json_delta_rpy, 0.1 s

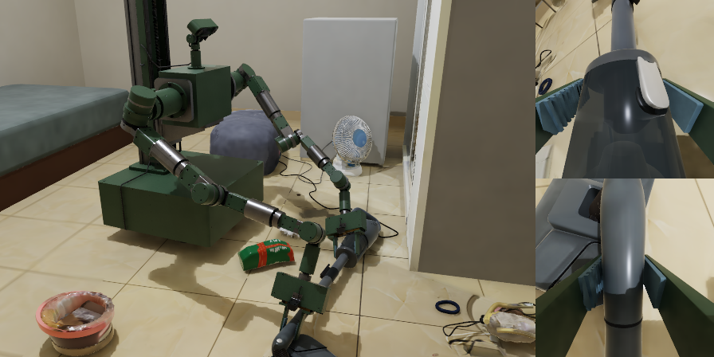R 703 -587 63, -8 -51 -86, -100 6 6, 38. L 734 -76 60, 25 -71 -66, -90 7 -43, 80. Base. Camera 1078 -1611 918, -37 86 -34, 92 40 0

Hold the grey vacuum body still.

{"right": {"grip": 0.26}, "left": {"grip": 0.73}}
